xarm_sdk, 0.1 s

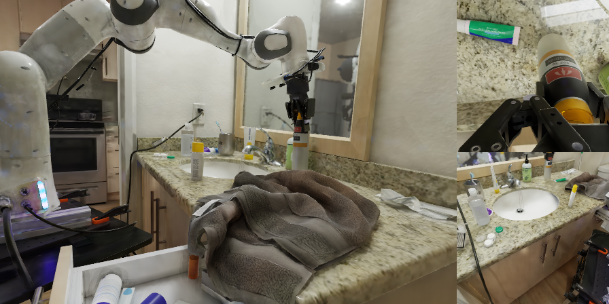R 505 612 171, 14 11 -98, -80 60 -5, 48. Camera 813 -241 205, -57 81 -14, 81 58 4
arm.set_servo_cartesian([504.6, 612.0, 171.4, -177.2, 9.8, -126.5])
arm.set_gripper_position(465)

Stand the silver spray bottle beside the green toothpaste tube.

arm.set_servo_cartesian([499.7, 623.7, 154.3, -180.0, 9.8, -127.5])
arm.set_gripper_position(78)
